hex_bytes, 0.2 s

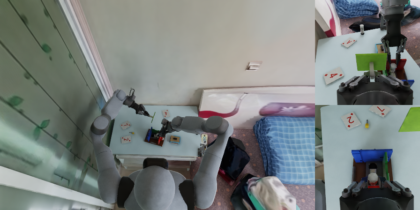R -18 1321 596, -50 86 11, 27 3 96, 25. L -93 1200 713, 71 67 -21, -29 1 -96, 10. Camera 1396, -1 83 56, 100 2 0

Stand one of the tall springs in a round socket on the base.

8068007F8800800800956800800800800800800FFF
